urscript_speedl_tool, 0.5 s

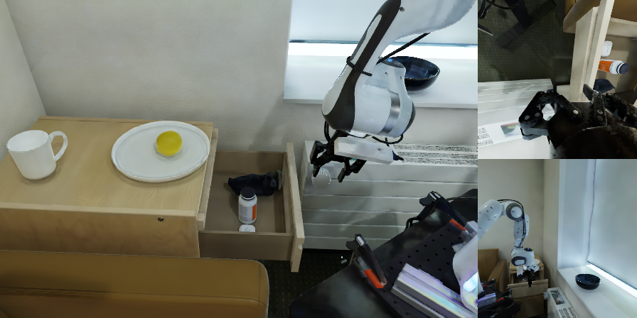R 242 670 742, -22 97 2, -97 -23 5, 65. Camera 829, 0 64 77, 100 0 0

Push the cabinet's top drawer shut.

speedl(in_tool([-0.016, 0.011, 0.063, -0.11, 0.00, 0.00]), a=5)
rq_move(61)
